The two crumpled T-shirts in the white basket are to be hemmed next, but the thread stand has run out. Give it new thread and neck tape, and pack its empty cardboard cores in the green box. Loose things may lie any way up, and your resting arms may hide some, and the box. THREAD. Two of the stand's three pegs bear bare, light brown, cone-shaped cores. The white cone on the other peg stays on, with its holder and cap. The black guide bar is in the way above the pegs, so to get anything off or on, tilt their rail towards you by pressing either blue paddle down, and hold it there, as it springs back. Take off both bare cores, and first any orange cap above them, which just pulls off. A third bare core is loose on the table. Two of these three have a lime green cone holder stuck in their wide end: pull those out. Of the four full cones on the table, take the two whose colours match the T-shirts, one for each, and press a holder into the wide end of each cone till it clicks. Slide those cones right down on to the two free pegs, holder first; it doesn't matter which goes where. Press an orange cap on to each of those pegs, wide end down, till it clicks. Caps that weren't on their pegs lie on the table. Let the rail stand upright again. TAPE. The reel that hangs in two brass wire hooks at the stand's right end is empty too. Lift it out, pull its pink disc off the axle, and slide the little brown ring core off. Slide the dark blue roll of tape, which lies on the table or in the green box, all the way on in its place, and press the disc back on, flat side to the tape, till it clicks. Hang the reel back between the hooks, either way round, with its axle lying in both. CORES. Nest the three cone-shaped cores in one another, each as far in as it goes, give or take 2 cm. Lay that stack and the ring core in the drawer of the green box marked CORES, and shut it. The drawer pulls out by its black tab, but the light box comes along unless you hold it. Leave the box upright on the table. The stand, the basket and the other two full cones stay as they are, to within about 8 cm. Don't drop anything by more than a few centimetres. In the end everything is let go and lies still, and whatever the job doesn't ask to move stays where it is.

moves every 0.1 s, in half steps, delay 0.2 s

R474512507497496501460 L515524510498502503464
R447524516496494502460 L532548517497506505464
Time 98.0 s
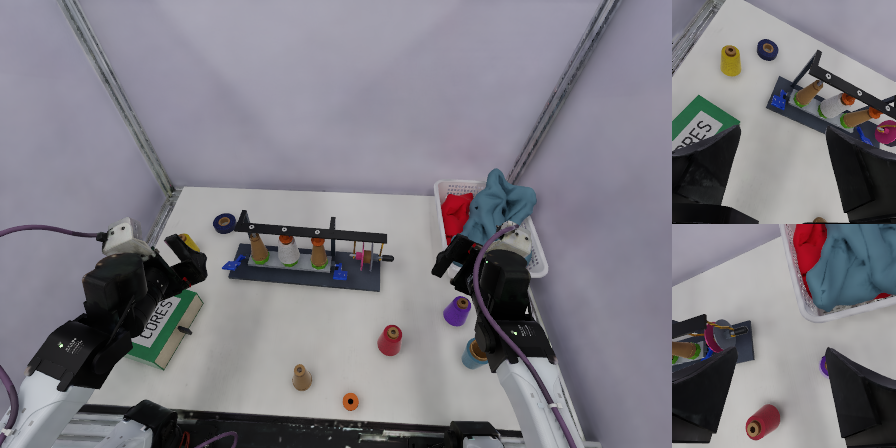C551 R571658356514538591593528475092 L425647343492535593593468520091

R424536523493492503460 L544568528495506508474
R443526519496496502460 L535550527498504506500
R450524523498500503460 L532538532504500505500
R450520527500502504467 L531532534510500504500
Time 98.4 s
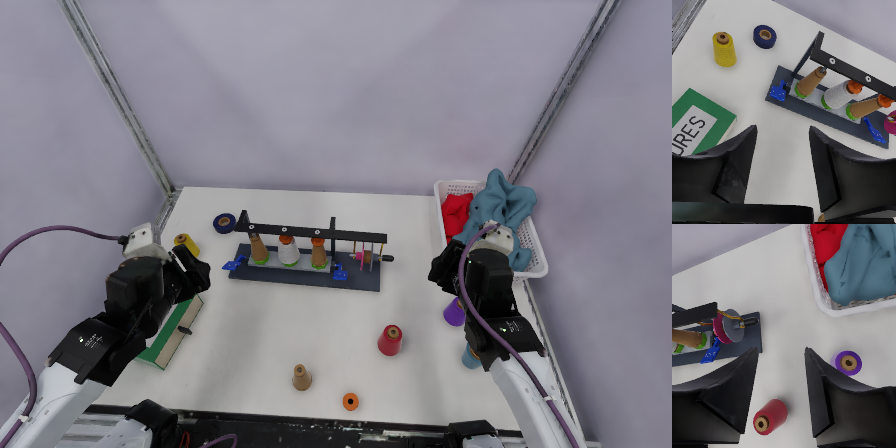C551 R560664357506544589594527480023 L431659345495542590595475517056

R430516532503500507487 L541544536508502505500
R421522535501498506500 L547552539506502506500
R423520536503500507500 L547552541507502507500
R426514539505500508500 L546554543507502507500
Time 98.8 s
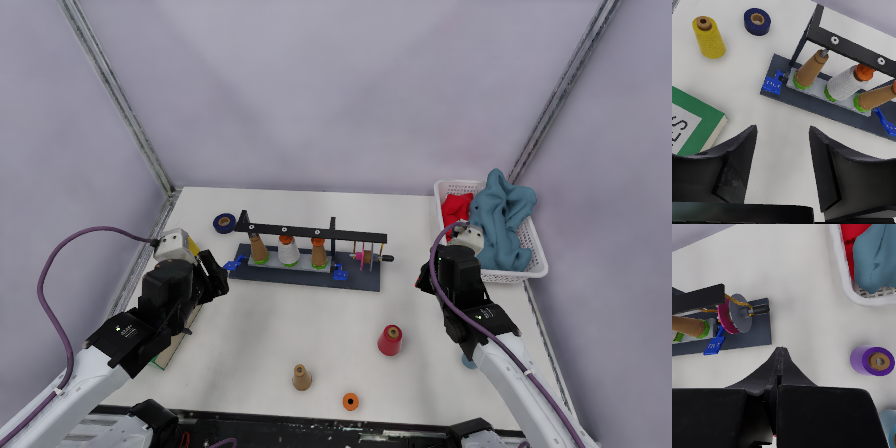C551 R550670359502549587595526483000 L436667348497543590597478514056

R451494533509504508500 L529528533510500504500
R447490535509504508500 L531520534512500500500
R439486540511502509500 L534520536513500501500
R420490544508500510500 L545546538508504505500
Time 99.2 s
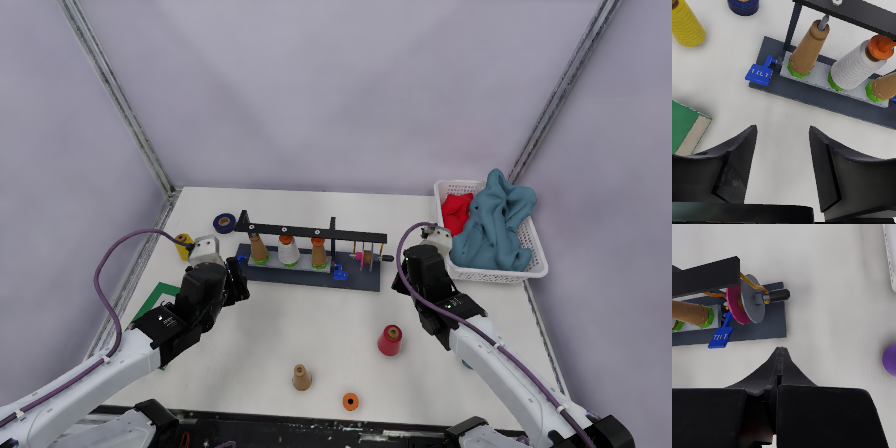C551 R541677361499553585595526484000 L442678352497546589598483512056

R438484539509500508500 L532540527506502506500
R438482539510500511500 L518510521508500503500
R436482542510500511500 L504480517513496499500
R419488546510498511500 L501472513513496499500
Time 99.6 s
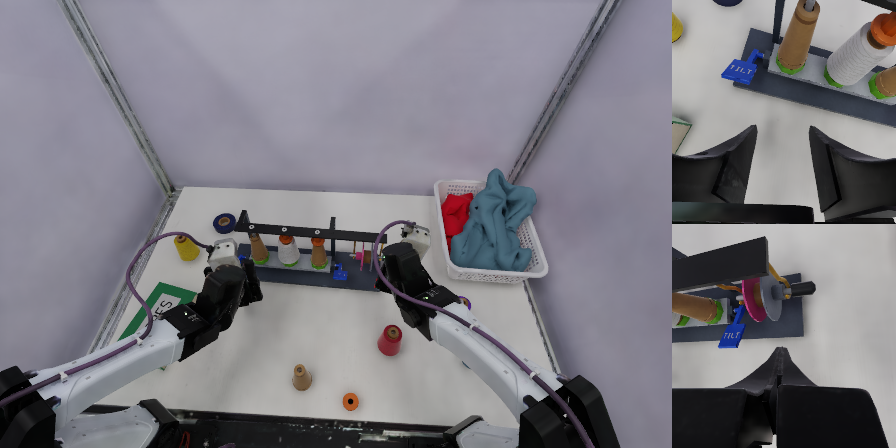C551 R531682364495556582595527487000 L448687356498548587599486510056

R407498546507496511500 L501478510510498499500
R407500543505496510500 L500480507510498499500
R409496547507498511500 L500482507507498500500
R414506543507498511500 L500486504
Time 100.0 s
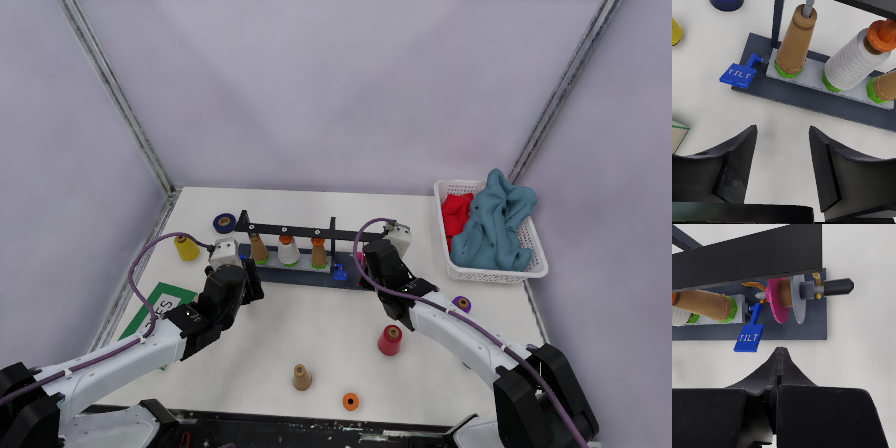C551 R518688368490560580595528491000 L448685357498545589598485510056

R420520537507500511500 L499490502
R444510529508502510500 L500492500
R462512519511504509500 L502494501
R476510511514504509500 L502496501
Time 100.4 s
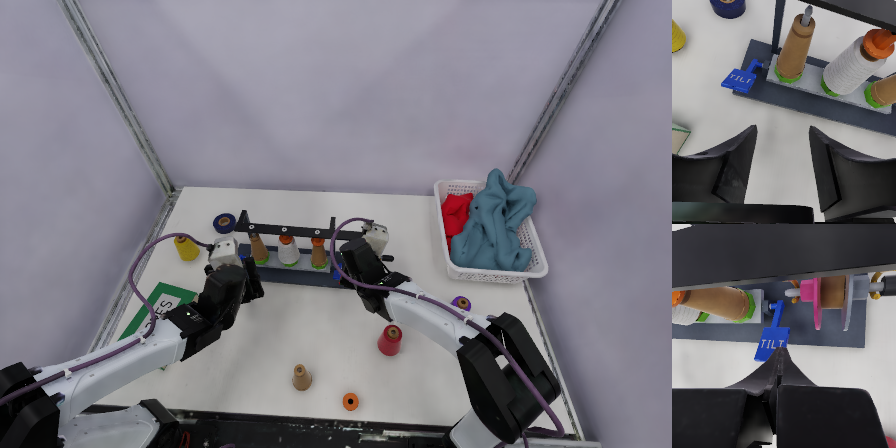C551 R509695370487562578595529492000 L448685357497544590598486511056

R481524493510504506500
R487540480507504504500
R492532483506504502500
R494540480
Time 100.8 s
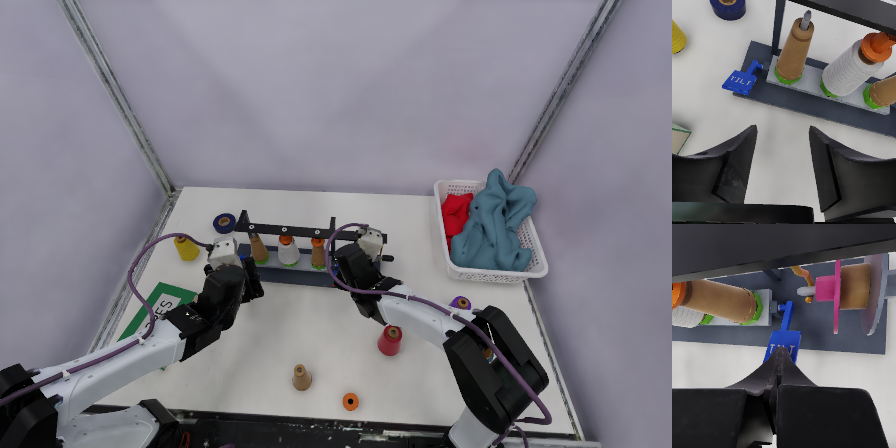C551 R506696371486557581594534493000 L448684357497544590598485510056

R494544480
R494548480
R496548481493500496500
R497548479493500496500
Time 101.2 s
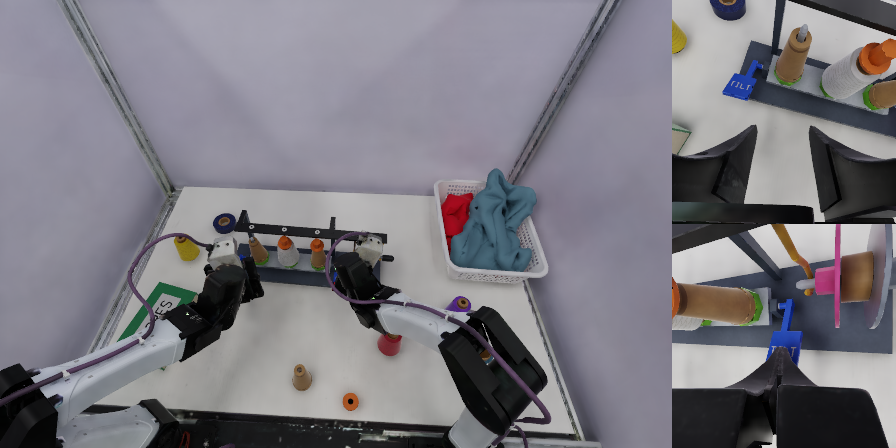C551 R506699370485553583593536494000 L448684357497544590598485510056

R498546480493500496500
R499548478493500496500
R500550481492500495500
R500550481492500495500
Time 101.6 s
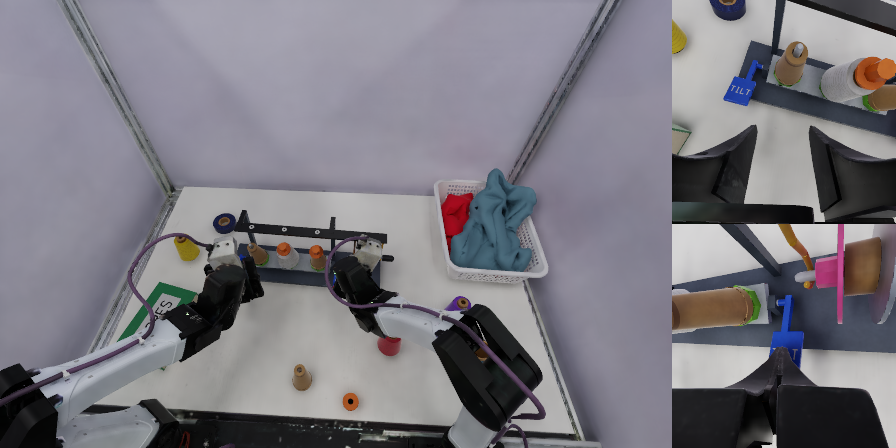C551 R505701369485553583593536494000 L448684357497543590598485510056

R500544481492500495500
R502538482493500493500
R502534482493500493500
R502532482493500493500
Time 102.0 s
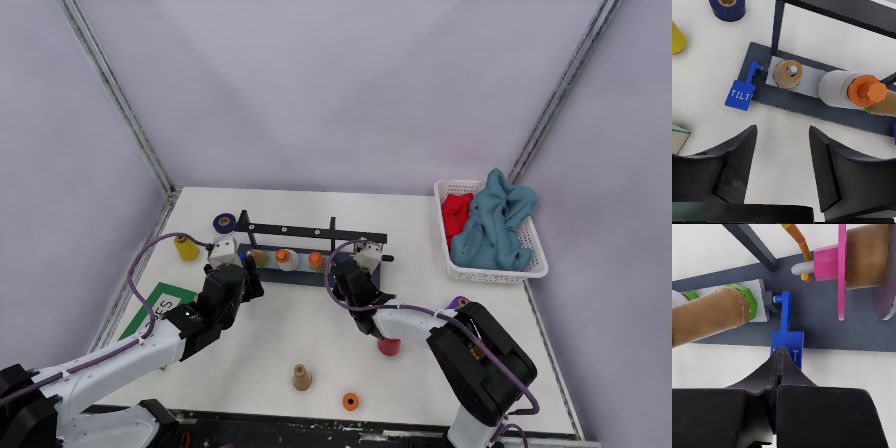C551 R505703369485553583593536493000 L448684357497543590598485510056

R502532482493500493500
R502530482493500493500
R502530482492498495500
R502524485493498496500
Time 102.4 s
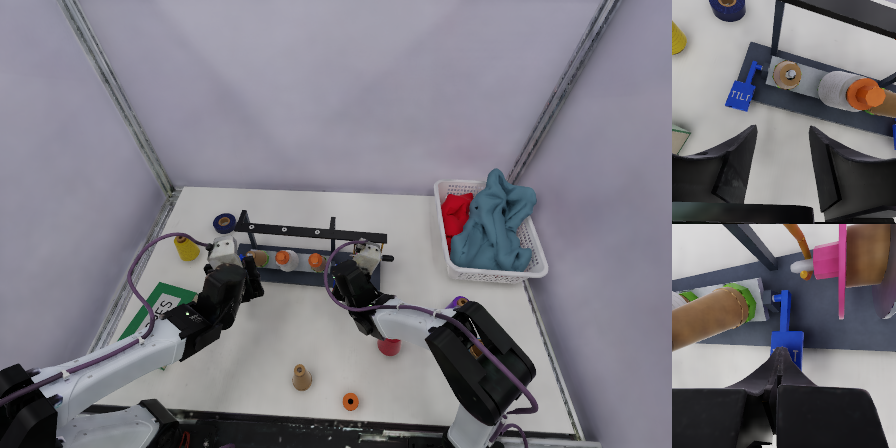C551 R505704369486554583593536493000 L448684357497543590598485510056

R503518488495498497500
R503512492
R503506495
hold
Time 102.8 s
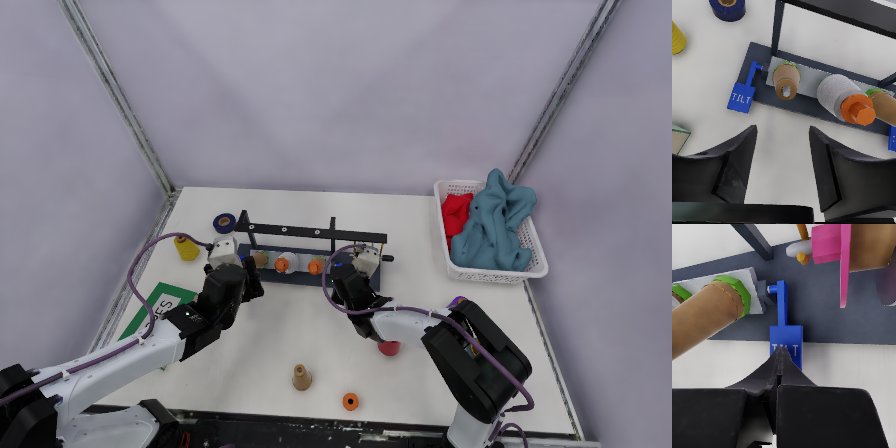C551 R505707367486555582594534493000 L448684357497543590598485510056

hold
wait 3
L499510521
L495520542501500498500
L498518541
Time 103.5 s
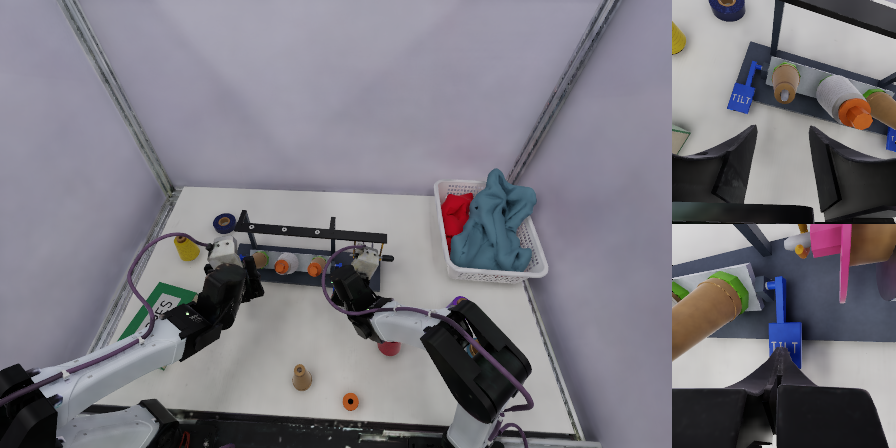C551 R505707367486556582594534493000 L448684357497544590598485510056

L497512546506500499500
L503500547509502496500
L504496550512502496500
L502494539509502496500
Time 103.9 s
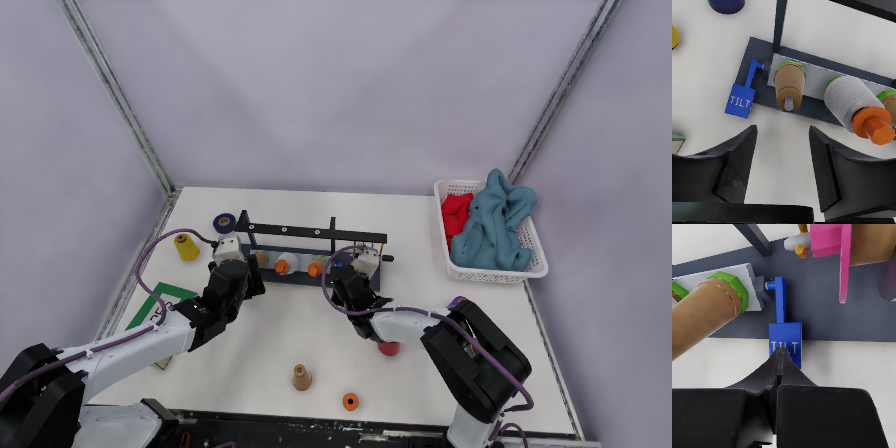C551 R505707367486556582594534493000 L448689363497546589599486511056

L500492533509502496500
L504488531509502496500
L503490533509502496500
L501496529507500497500
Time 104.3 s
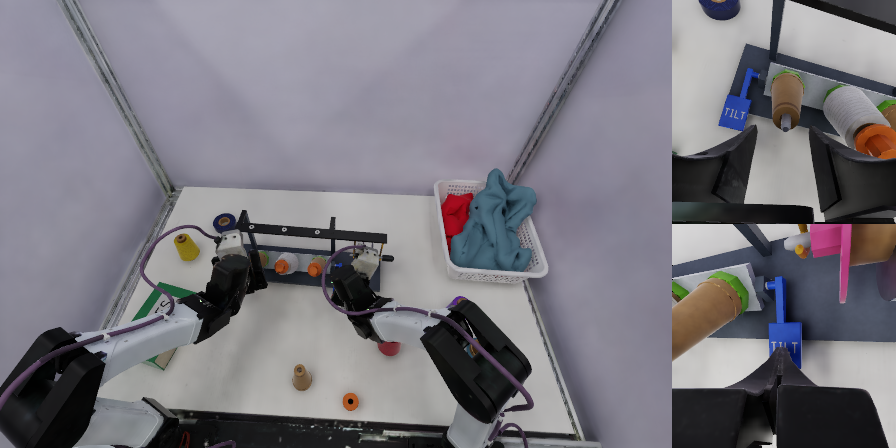C551 R505707367486556582594534493000 L448691368498545589598485510056

L497496527507500497500
L497494527508500498500
L497494527508500498500
L499492521508500498500
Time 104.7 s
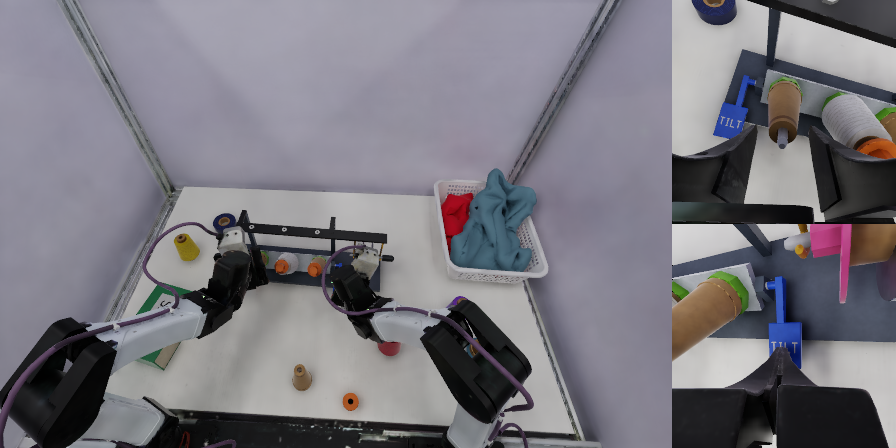C551 R505707367486556582594534493000 L448692370498545589598485510056

L499490516506500499500
L499486513507500497500
L498486511506500499500
L496490510
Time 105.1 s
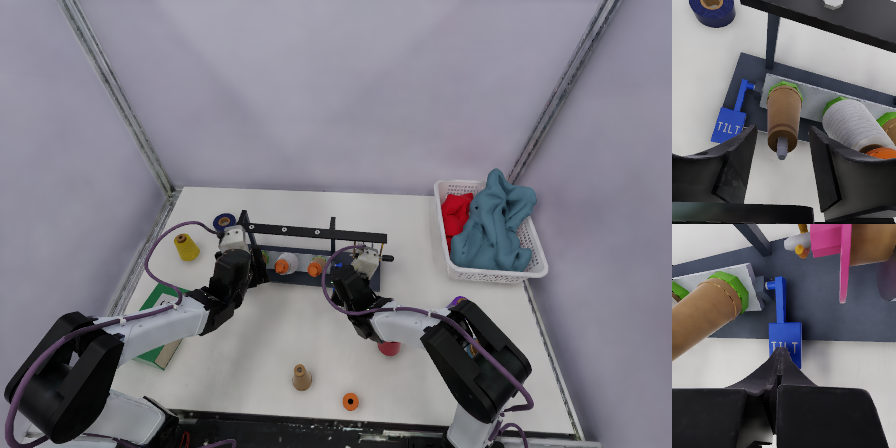C551 R505707367486556582594534493000 L448692372499544590598484509056

L496492507
L497492508
L498494506
L501496503
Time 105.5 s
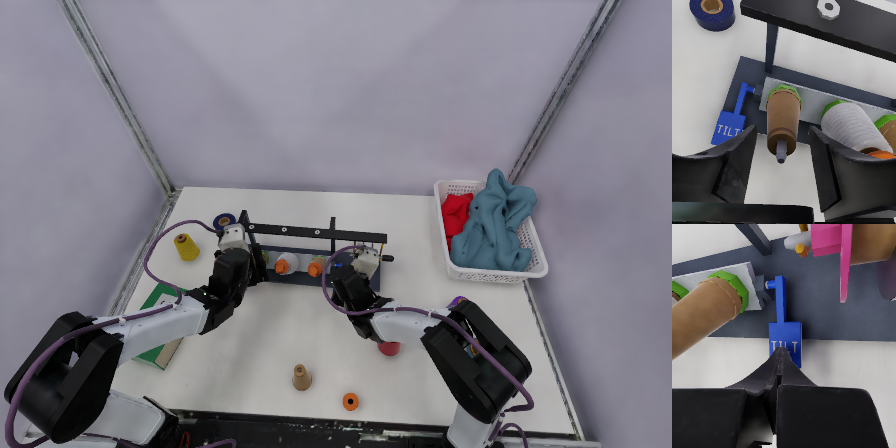C551 R505708367486556582594534493000 L448692372498543590598484509056

hold
hold
hold
hold
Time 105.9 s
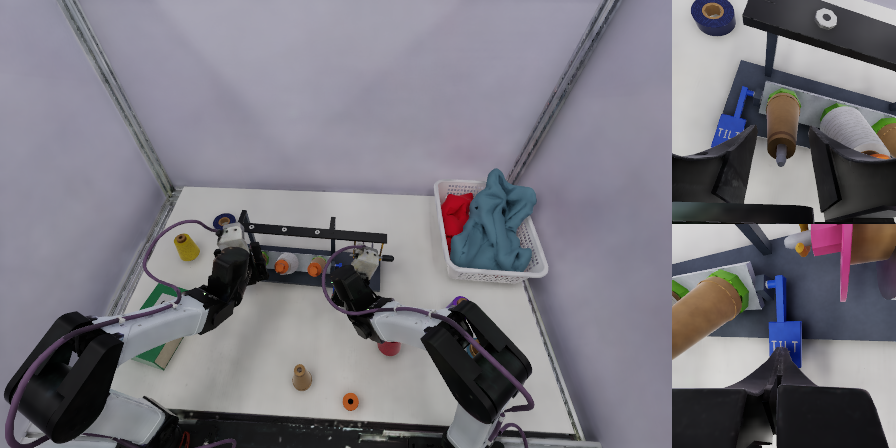C551 R505708367486556582594534493000 L448691373498542591598484509056

L500502500500500500460
L500502500500500500460
L500500500500500500460
L501500498500500500469
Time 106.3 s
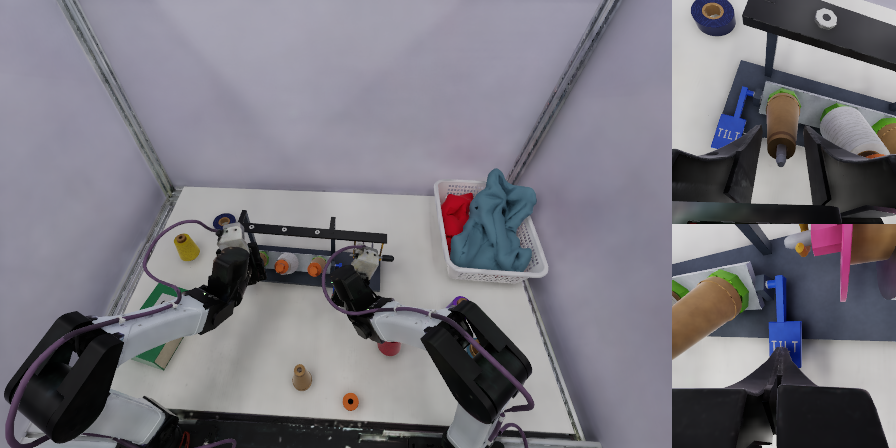C551 R505708367486556581594534493000 L448691373498542591598484509031

L501500498500500500469
L501500498500500500469
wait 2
L501478479
L501456458
L499454457
L495440445
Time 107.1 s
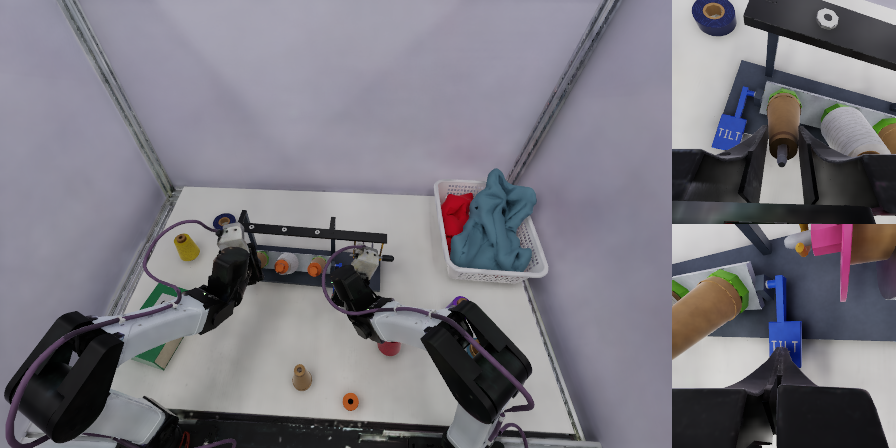C551 R505708367486556581594534493000 L448690372498542591598484509031

L492438441
L493450451
L492442445
L491440443
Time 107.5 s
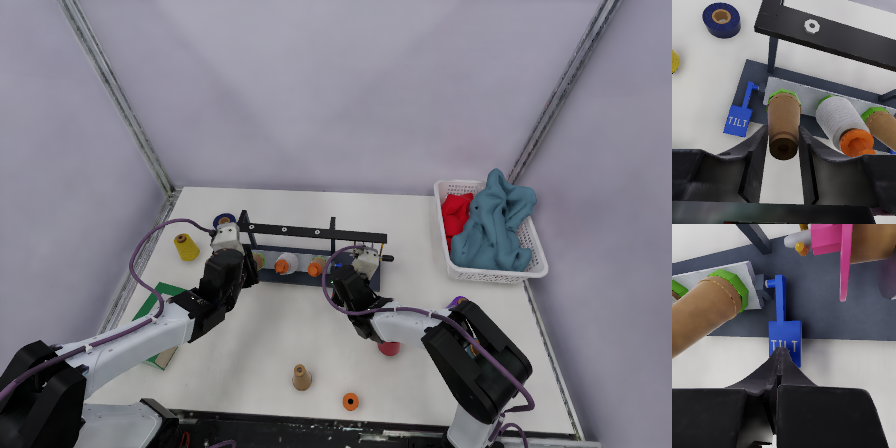C551 R505708366486556581594534493000 L447681365499542591599485508031

L492448452
L492440445
L491438443
L493448451
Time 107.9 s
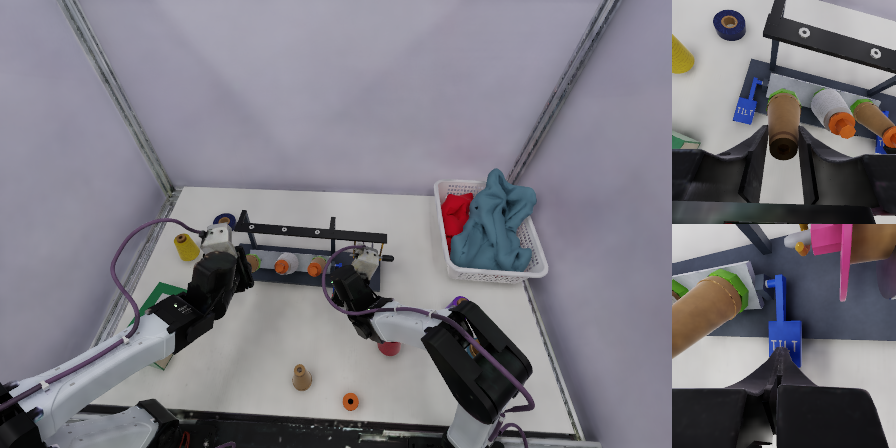C551 R505708366486556581594534493000 L447673358499542591599485508031

R505478508 L497452456492504486490
R510456511 L502458463486510477490
R509438520 L508470469480518468490
R505420534 L513478472476524463490
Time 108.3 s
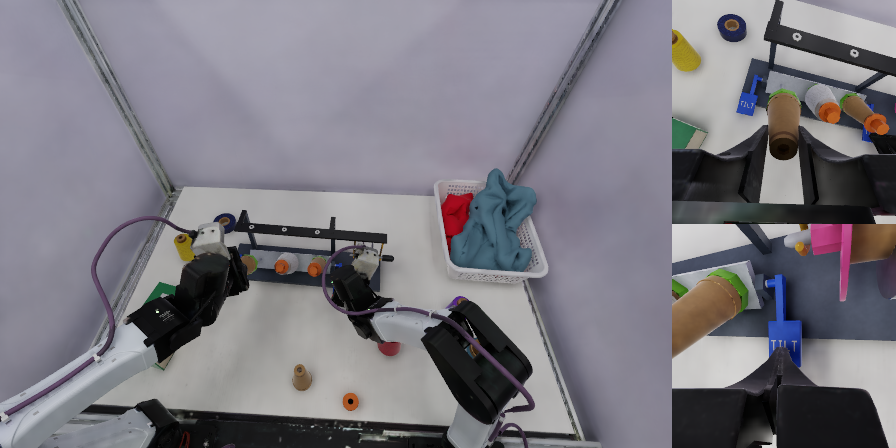C551 R506708366486557581594533493000 L447665352503542591598482505031

R494398548507498507500 L521488473472528459490
R488384554513492513500 L530492471471532456490
R476384527521478520500 L537488471472536454490
R465388504527468529500 L542486470473538452490
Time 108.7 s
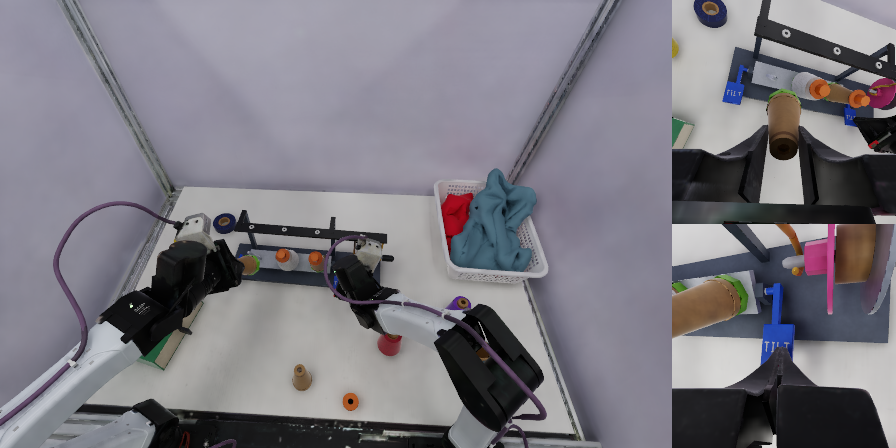C551 R508701368486560579595531493000 L447661351518549585594466500031

R452394482531458534500 L544482471473538450490
R447402471533452537500 L547482470473538450490
R442404473535450538540 L547480470473538450490
R439390481542450543540 L546476468473540450490
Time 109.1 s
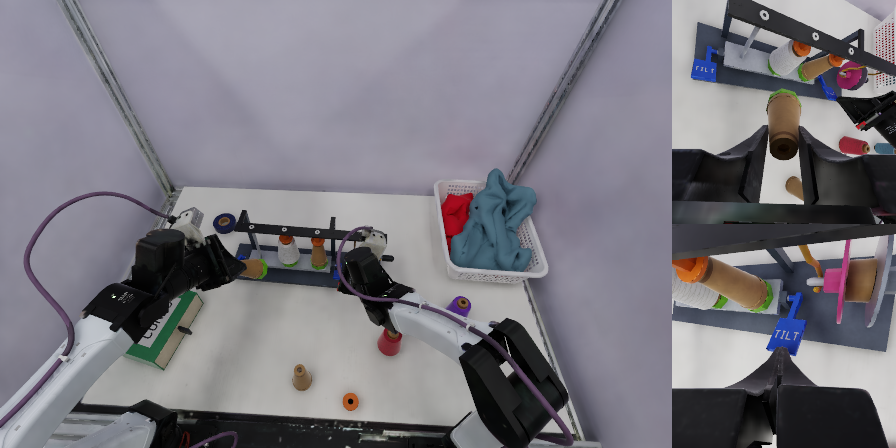C551 R505693364469555578592539509000 L450660350540552576585447492031

R438376482544452547540 L546472468474540448490
R436368481547450549540 L544468468474538448490
R438364478547450549540 L543468466474538448490
R442364475547450549535 L543464466475538446490
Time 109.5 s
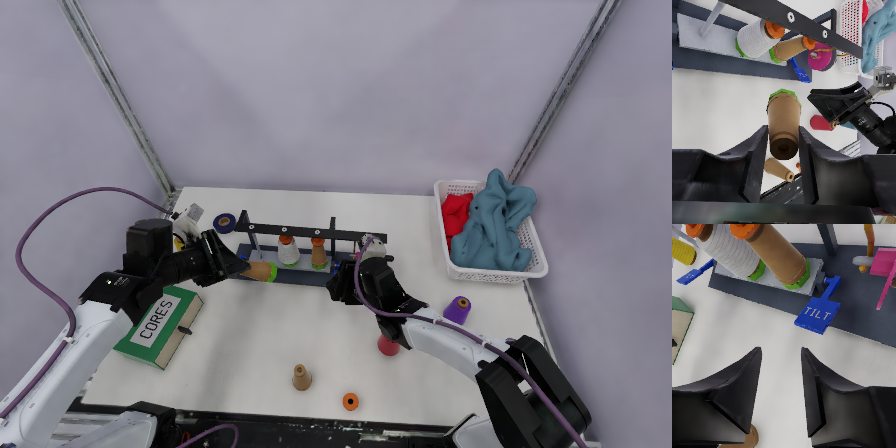C551 R499686356443542571579551533066 L454658348563549561568428488031

R445366470547450549513 L540462466476540447490
R448364467548450547507 L539458468477540446490
R449364461548448547500 L535454470479540447490
R451362457548448547500 L534452469480540445490
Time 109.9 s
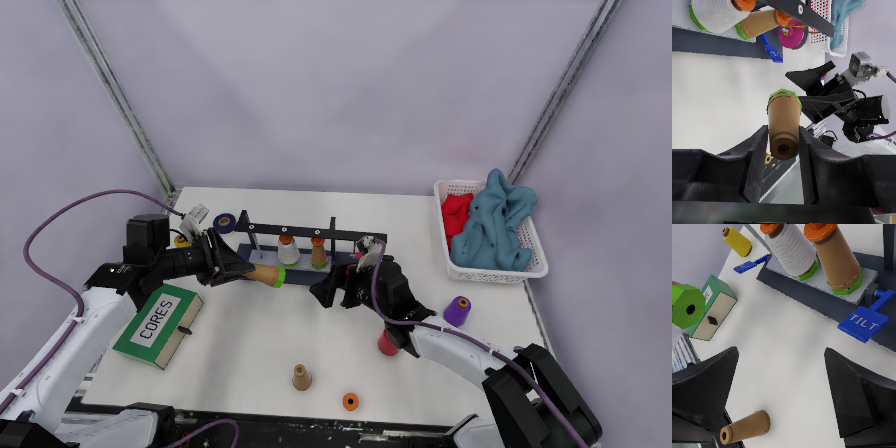C551 R494680351426527561564558551090 L457657347578542547552415490031

R456368458546450548500 L531452470483538449490
R463382460542456543500 L526454469483536452490
R469398466535462538500 L521462471483532459490
R480418476529474530500 L513474472486524470490
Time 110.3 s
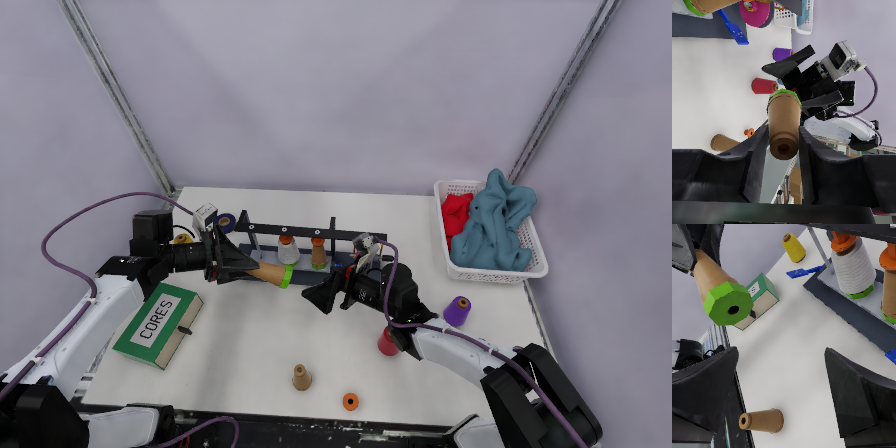C551 R488668345411506546540558571090 L462653346591527532531405490031

R483424478526478526500 L505486473487518480490
R487428483525482525500 L503496473488512485490
R487434483523482524500 L500502477488510490490
R488438485521484523500 L499506478488508493490
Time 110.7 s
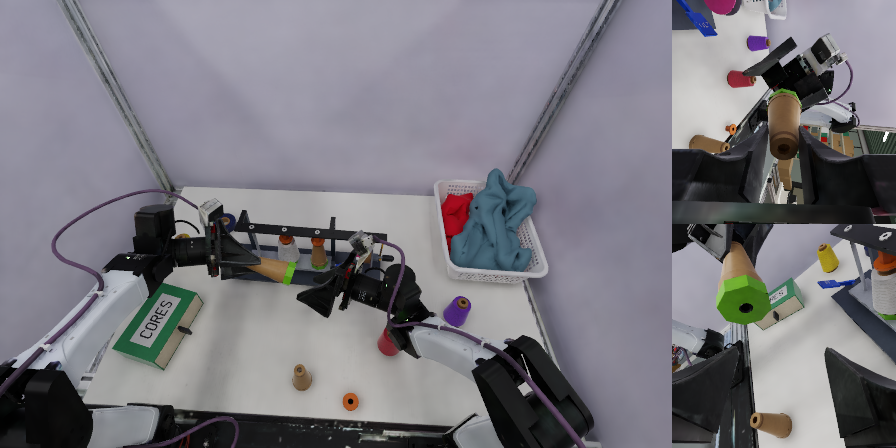C551 R486663341407496535527556578090 L463649345595517525521403489031

R488438485521484523500 L499506478487508494490
R490436486521484523500 L499508483489506495490
R490438486521486520500 L499508487490504496490
R492440490519490519500 L499506490492502497490
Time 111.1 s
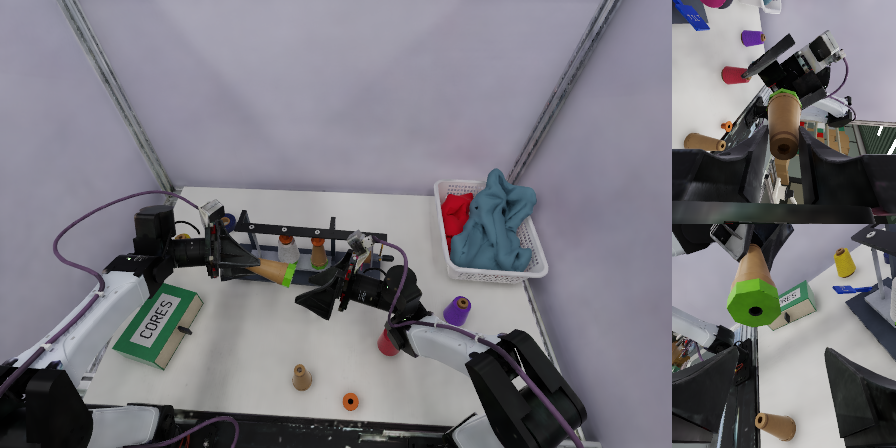C551 R484661338405491528519555581090 L463649344596515522518402490031

R494442494518492516500 L500502496
R497446498518496516500
R496450500516496515500
R496450500515498514500
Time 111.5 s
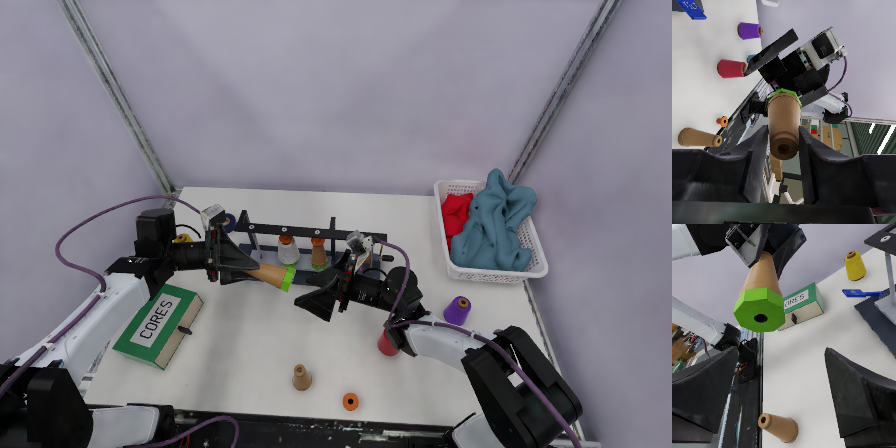C551 R484660337404488525515554583090 L463650342597515521517402494031

R497454501516498512500
R496456502514498511500
R498460503512498510500
R496466502512498507500
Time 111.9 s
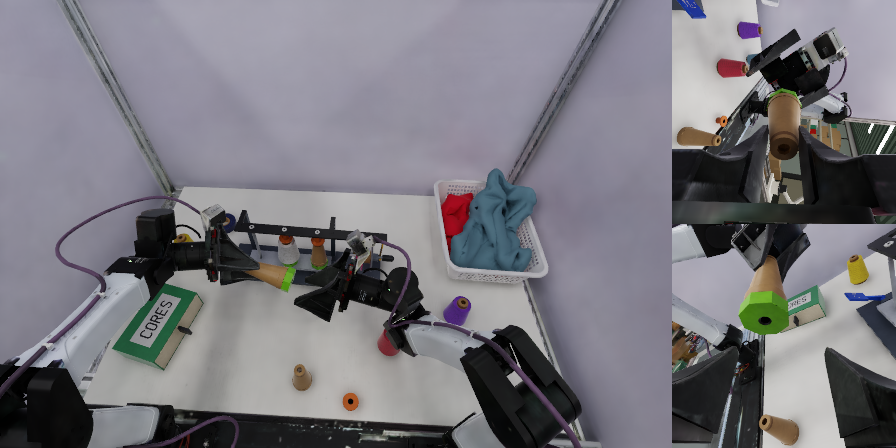C551 R484658337404486524513553584090 L463650342597515521517402494031

R499480502507500504500
R500492500
hold
hold
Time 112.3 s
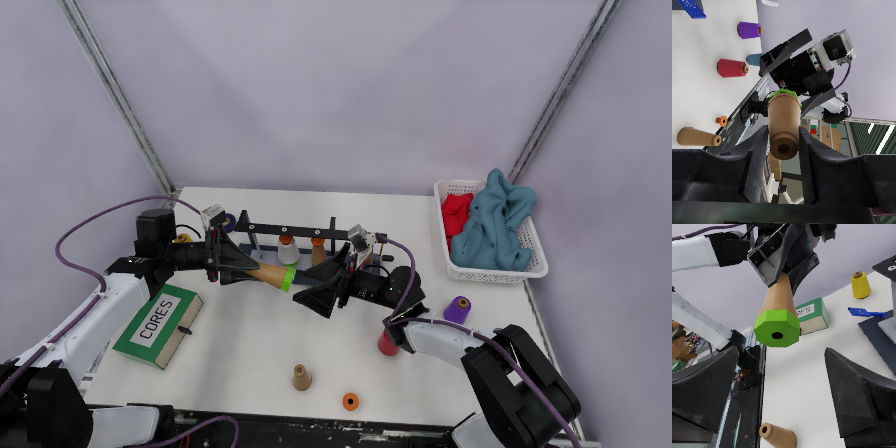C551 R483653337404481522510549586090 L463650342597515521517402494031

hold
R489498503
R482494503
R476492504
R473496505497502501500
R473504505
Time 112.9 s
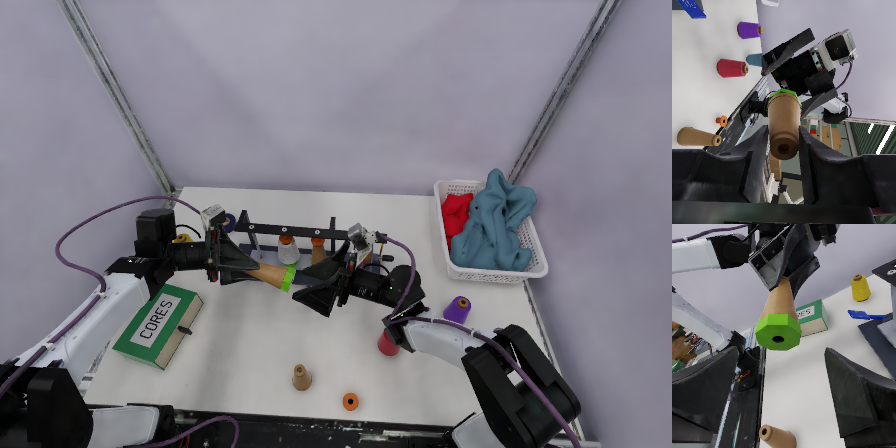C551 R482651337405479522510548587090 L463650342597515521517402494031

R475508506496504500500
R475508506496504500500
R475504506
R480504506
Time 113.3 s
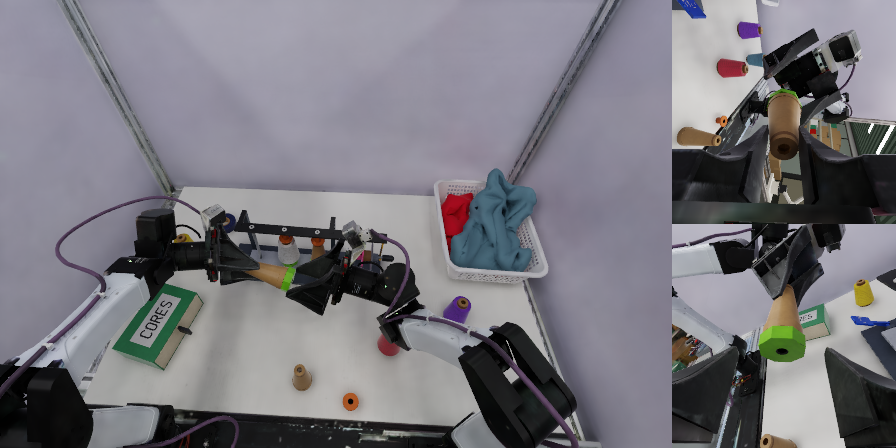C551 R480650337405479522509549587090 L463650342597515521517402494031

R487506506
R491510506495504497500
R492512505495504497500
R493514503496502495500
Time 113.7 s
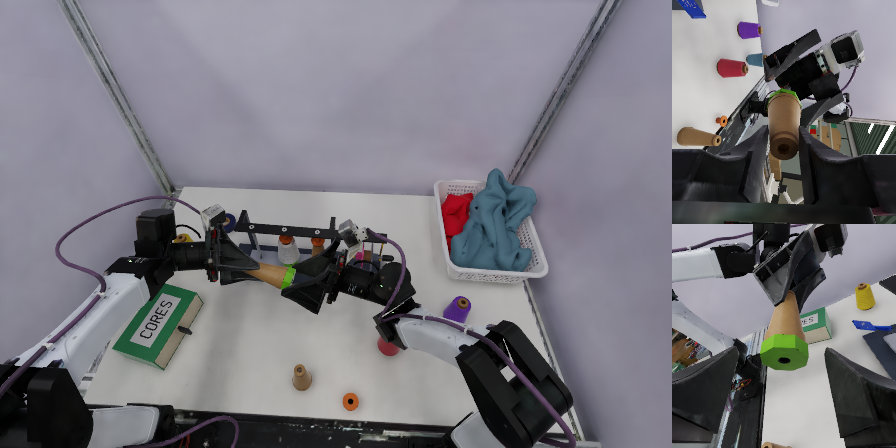C551 R478649338405478522509548587090 L463650342597515521517402494031

R492512502
R493510500
R494506501
R496504502
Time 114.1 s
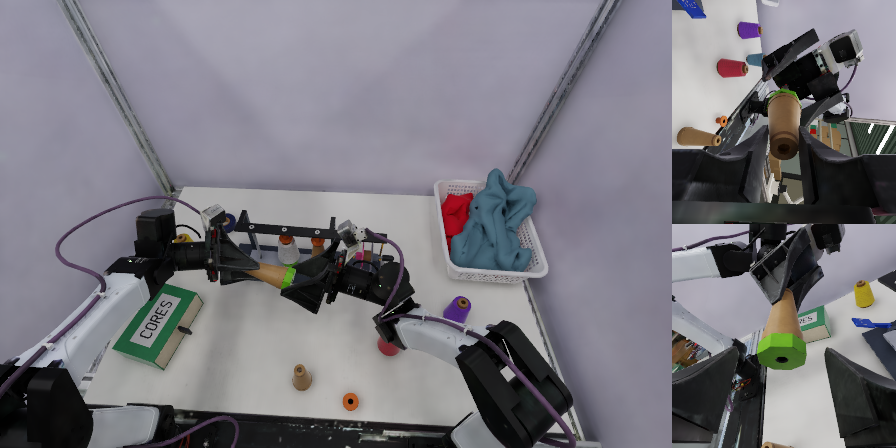C551 R477650338405480523510550586090 L463650342597515521517402494031

R501502503
hold
hold
hold
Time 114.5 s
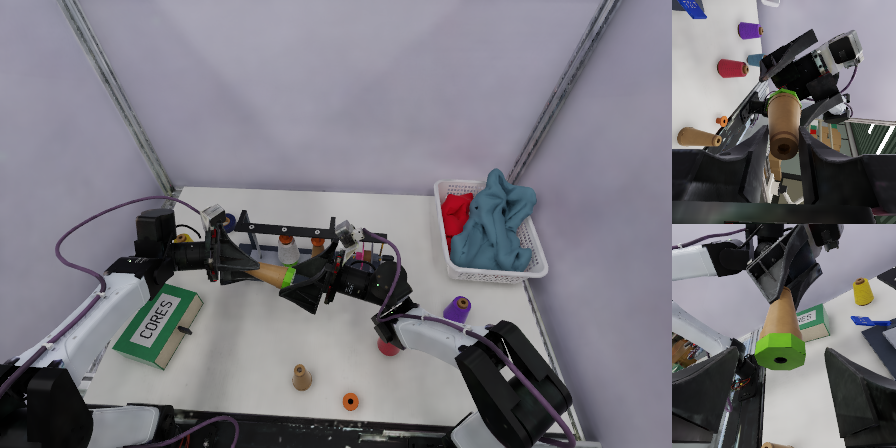C551 R477651338405480524511550586090 L463650343597515521517402494031

R500500500500500500460
R500500500500500500460
R501500498500500500460
R500500500499500502460
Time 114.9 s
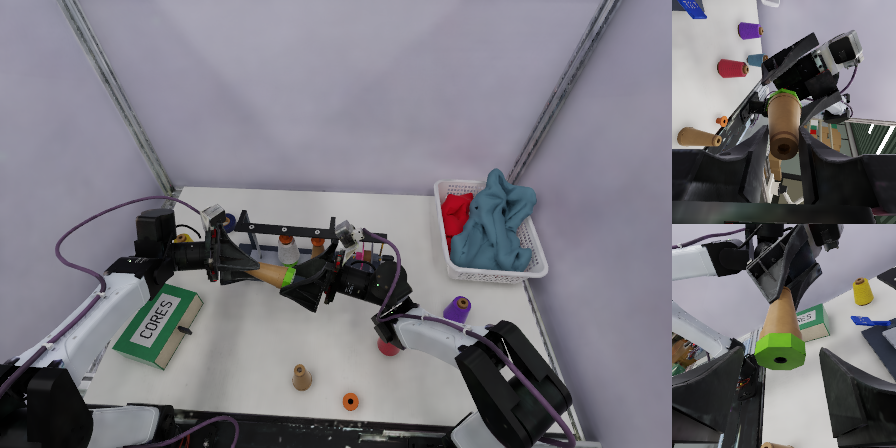C551 R477651338405480524511550586052 L463650343597515521517402494031

R500500500499500502460
R501500498499500502460
R501498498500500500460
R501500498500500500460
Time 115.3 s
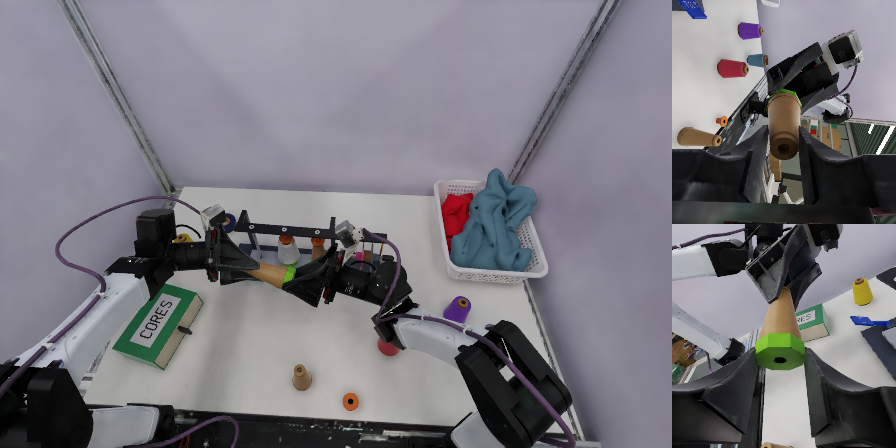C551 R477651338405481524511550586047 L463650343597515521517402494031

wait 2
R513502499
R524504496
R546510491
R564514481
R587512482 L510508485504500517490
R599504482 L519518470509500531490
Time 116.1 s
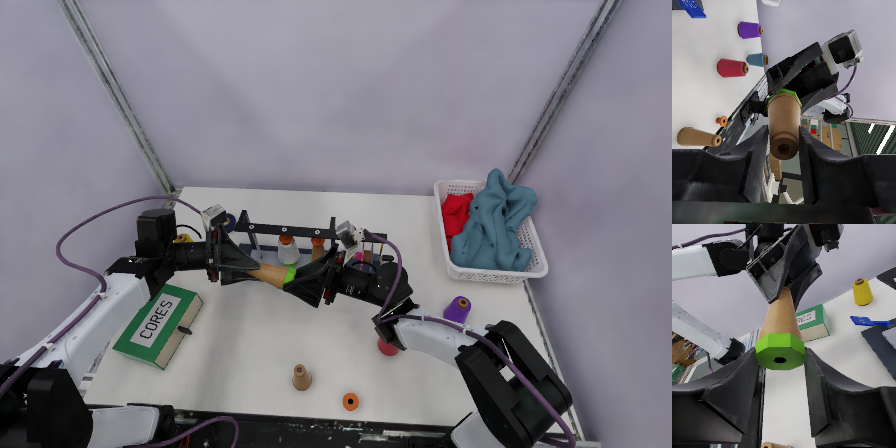C551 R480652337405480524511550586047 L464650342597515521517402494031

R585472489 L524522458512502541490
R573444496503494502490 L525534452510502544490
R562424503503494502490 L519548458506500544490
R539440501502492501490 L508550476500498533490
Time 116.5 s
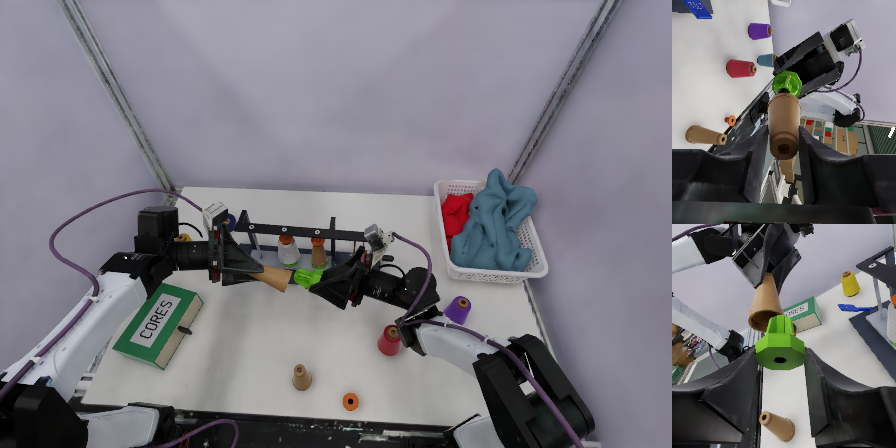C551 R493651339406481527514550585047 L467648338594526522529405486031

R539438506498494499490 L507548478500498533490
R542442508497494498490 L508544479504498535490
R553432517495494497490 L515538472506500539490
R544442513 L510530476507500530490
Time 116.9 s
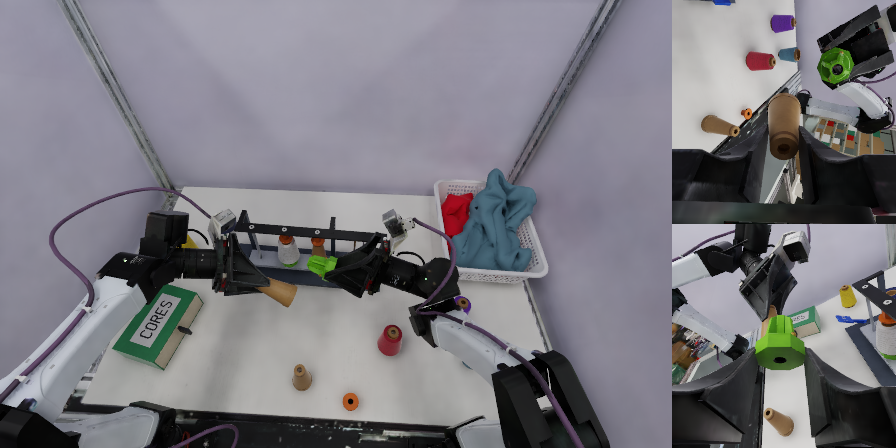C551 R499642341405479525512549586047 L469653334589540523544411486031

R524464499497494498490 L510534473507498538490
R507490488494494498490 L512542470509496546490
R503498488494494498490 L521548459513498555490
R504496490 L522548454515498559490
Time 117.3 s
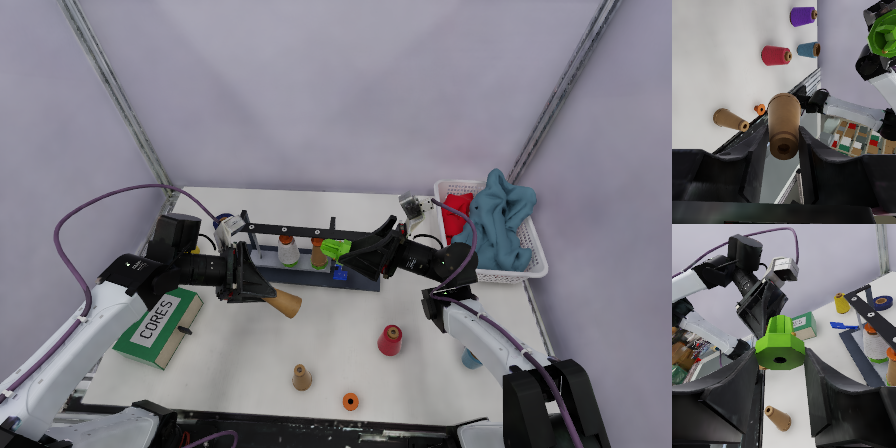C551 R505635344406479525512548587047 L472655329582552524557420482031

R505494492 L513550461516494562490
R504494493 L507552467514490563490
R503494495 L505554470513488565490
R502496497 L504558474514486568490
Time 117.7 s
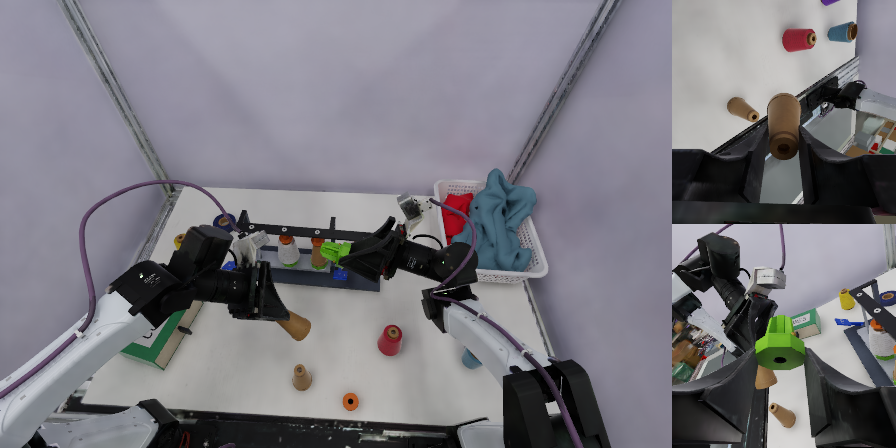C551 R505635343405480524511550586047 L478658319568569525573438470031

L504562474514484568490
L503562473516484569490
L500558474517484567490
L496550481518482561490
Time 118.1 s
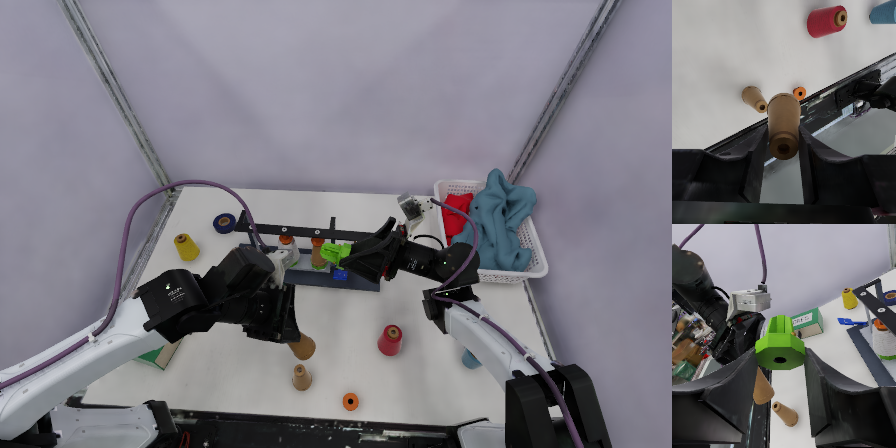C551 R505635342405480523510550586047 L483662311548583529586462465031

L488544490516484553490
L479544499513484539490
L477542507510486530490
L479540508509488522490
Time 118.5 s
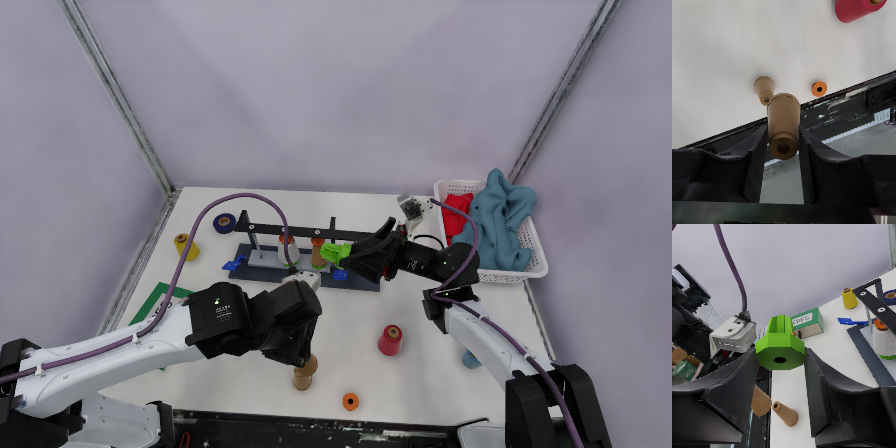C551 R505635342405480523510550586047 L486666306529589535592484465031

L484544507508492521490
L486548503506494520490
L486552500505496522490
L486556500503496521490
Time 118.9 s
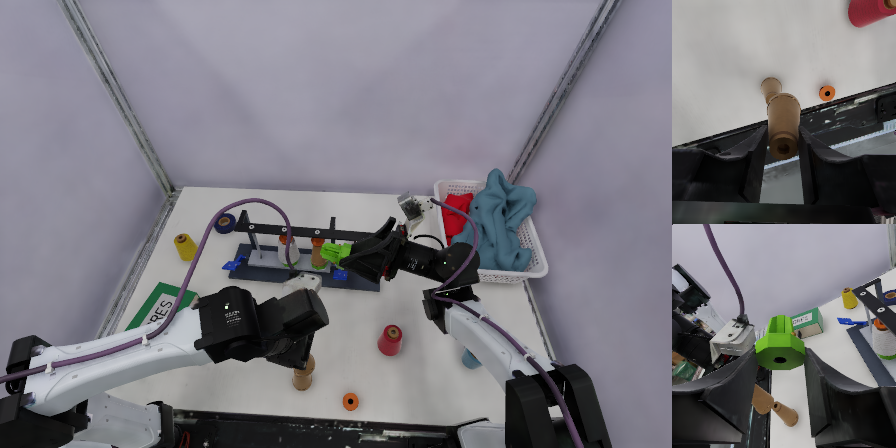C551 R505635342405480523510550586047 L486668307525589538594488468031

L487552501504496519490
L486546503505496518490
L488540504505496515490
L490536505505496515490
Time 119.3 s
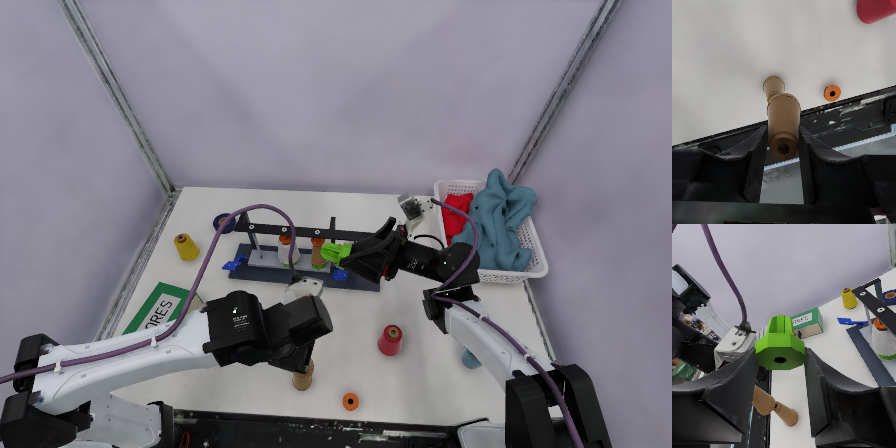C551 R505635342405480523510550586047 L485670306522590538594490468031

L489536507505496515490
L487534506505496515490
L487534506505498515490
L488530504503498514490
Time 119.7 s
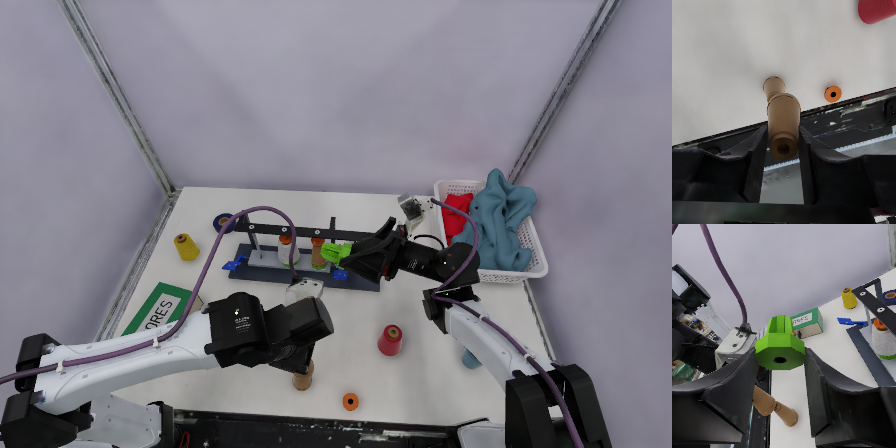C551 R505635342405480523510550586047 L485671306521590539595491469031

L493520503502498508490
L496506502
hold
hold
